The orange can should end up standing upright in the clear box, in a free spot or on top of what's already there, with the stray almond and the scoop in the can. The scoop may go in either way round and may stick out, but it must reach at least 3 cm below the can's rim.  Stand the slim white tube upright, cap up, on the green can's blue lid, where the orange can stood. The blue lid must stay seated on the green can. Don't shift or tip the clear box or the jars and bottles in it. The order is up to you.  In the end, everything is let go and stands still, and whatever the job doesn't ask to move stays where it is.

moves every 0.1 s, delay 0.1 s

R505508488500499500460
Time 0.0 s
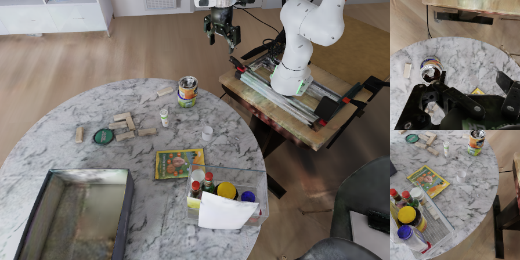C553 R525634444507600499571494430088e629543490

R510517477500497501460
R511520472500497501460
R512527468499498502465
R511532467499498502475
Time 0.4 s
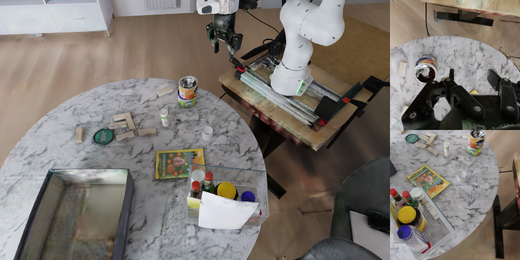C553 R528638439507600500574495433058e628543490

R512536467499498502486
R509529474
R509530474499499501500
R509532473498499501500
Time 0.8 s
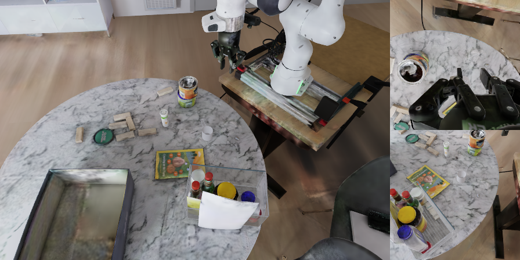C553 R531648431505600501577496436038e625542488

R510536471498499501500
R509531476
R509532475499499501500
R508533474499499502500
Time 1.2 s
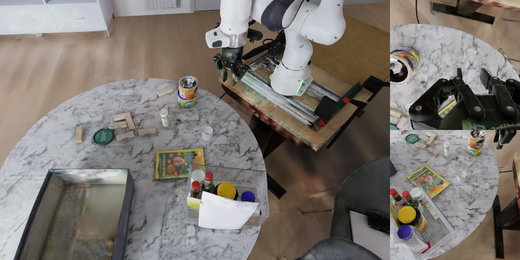C553 R534657424505600501579497438038e621540485

R509537471499498502500
R508531476
R509533476499499501500
R508534474499499501500
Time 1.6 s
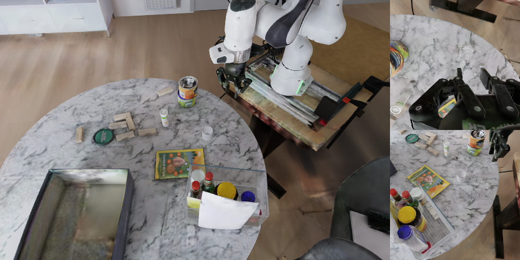C553 R537667417503600501581498442038e615539479

R510538471499499501500
R508532476
R509533475500499500500
R508534474499499501500
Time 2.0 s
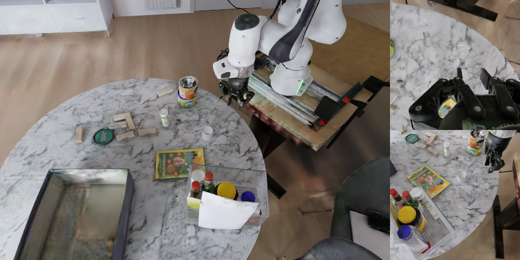C553 R540677411502600501583499444038e608539472

R508534472499499501500
R508531474
R507526476499500501500
R504521478499500501500
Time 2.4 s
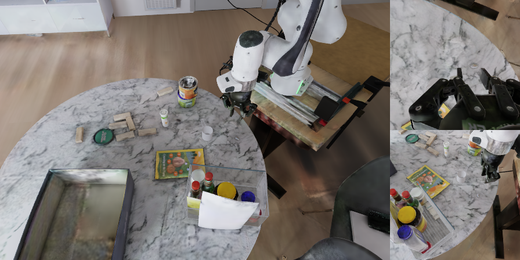C553 R543686405501600501585499447038e602539463

R502516479
R501512481
R501509483499501500500
R500508484
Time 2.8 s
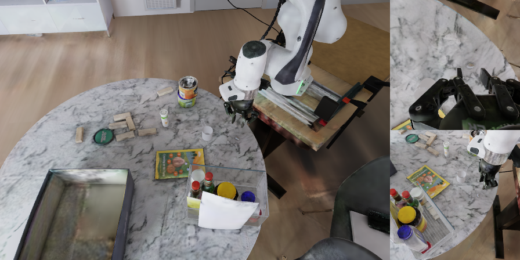C553 R545691401500600501586500449038e598541458

R500507485
R500507485
R501507485499501501500
R500506487
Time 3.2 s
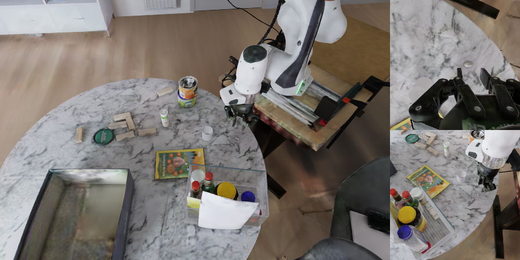C553 R545693399501600501586500449038e596541455

R499504489
R498502492
R498500493
R498500493
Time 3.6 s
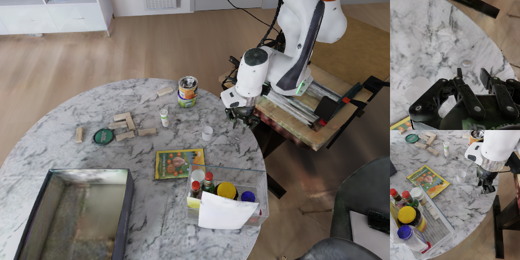C553 R546695397500600501587500450038e596542453

R498499493
R498500494
R499500496
R499501498
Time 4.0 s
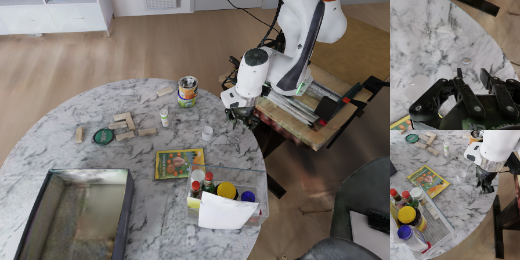C553 R545694396500600500586500449038e595542453

hold
hold
hold
hold
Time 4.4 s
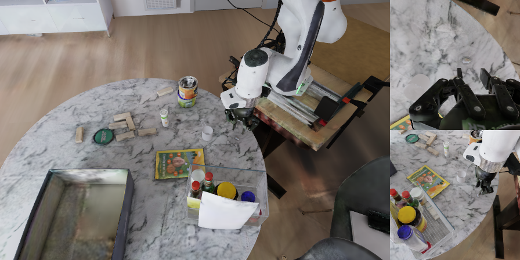C553 R545695396500600500586500449038e595542452

hold
R501512501
R502525502
R503534503
R504540504
R503536503
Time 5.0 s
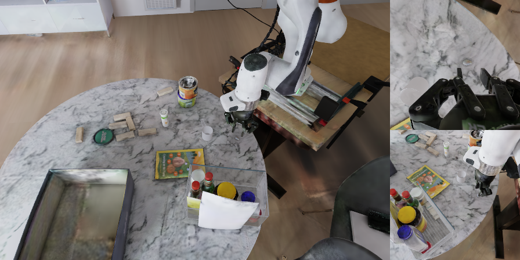C553 R545700396499600500585500448038e592544448

R501529502
R499521501
R498514500
R497508500
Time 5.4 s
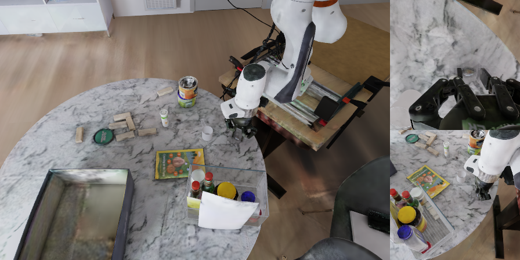C553 R546709396500600500585500447038e587548441

R498504500
R498501500500498499462
R498501501500498499462
R498502502500498499466
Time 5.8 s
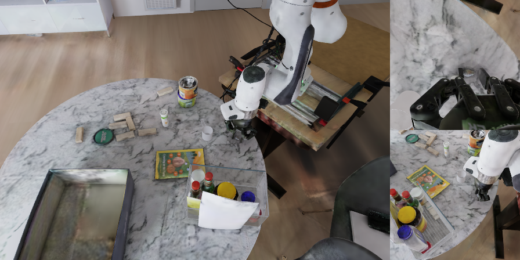C553 R546710396499600500585500447029e586549440

R498500505501498499476
R498500506501498499481
R498500506501498499481
R498500506501498499481
R498500506
R498500506
R498500506
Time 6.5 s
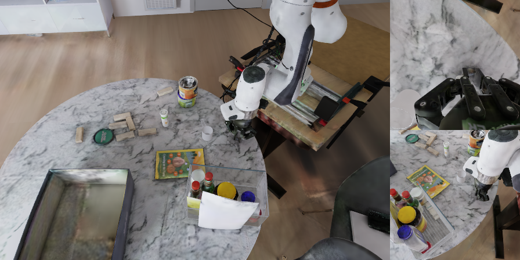C553 R546710395499600500585500447019e586549440

R499500505
R498488506
R498475506
R487461516
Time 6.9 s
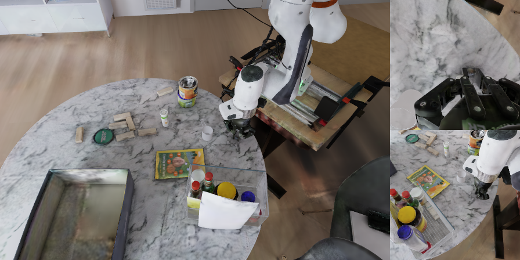C553 R545709397500600500586500448019e586548441

R476449524
R466443535499499501490
R462443542
R462446545499498501490
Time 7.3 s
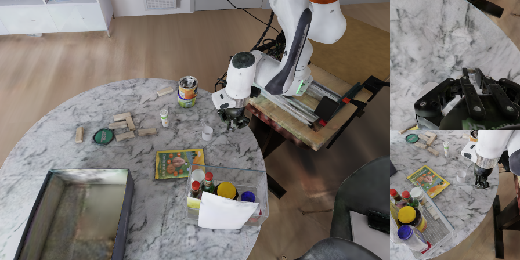C553 R537699403501600501586500448019e590544450

R463450546
R468457541
R470462535500498501490
R473467530
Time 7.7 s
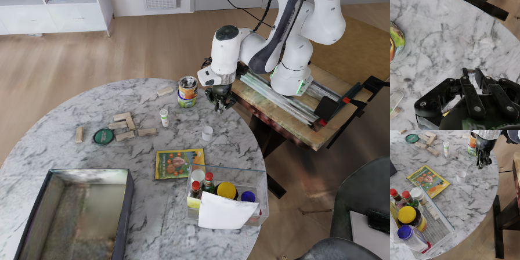C553 R525686417501600500586499449019e596540462

R473470529
R471471529500498501490
R470472530
R469473530
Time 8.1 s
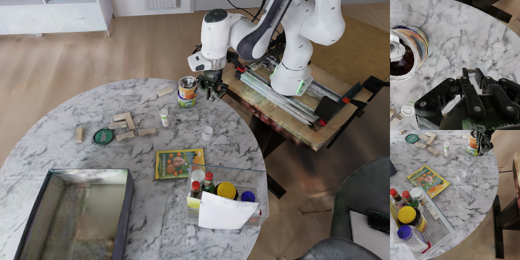C553 R516678426500600499587499450019e599540467

R469473531501498500490
R469474530
R469477530
R471481527
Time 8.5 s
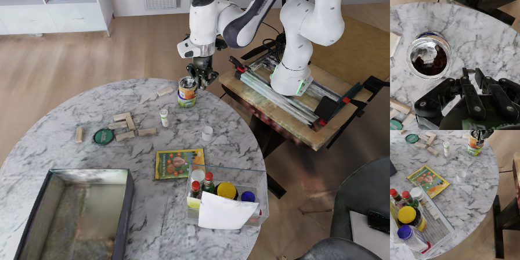C553 R507671435501600499587499451019e599539469

R475485524501498501490
R478489520
R482493516
R485498512
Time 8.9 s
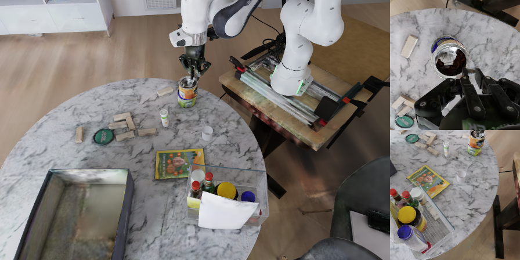C553 R500667443500600499588500452019e598540470

R487501510
R488503508
R489504507
R489504506
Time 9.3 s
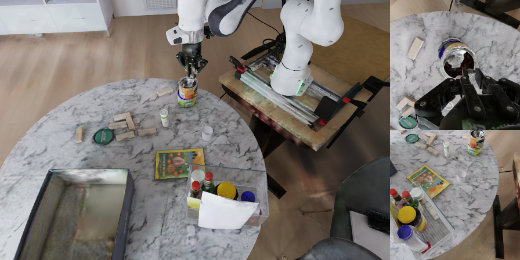C553 R497667446500600500588500453019e597540469

R489503505
R489503504
R491501502
R492500500
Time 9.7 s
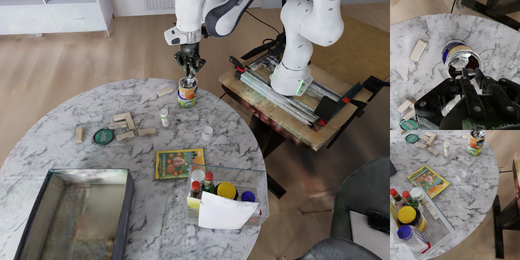C553 R496668448500600501588500453019e595540469

R494500498
R494499498
R495499497
R495499497
R496499498
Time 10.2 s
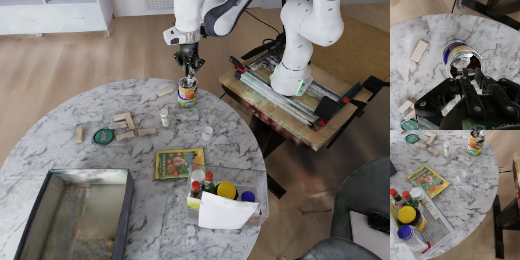C553 R495668448500600500588500453019e594540468

R497500498
R498500498
R499501498
R500501498
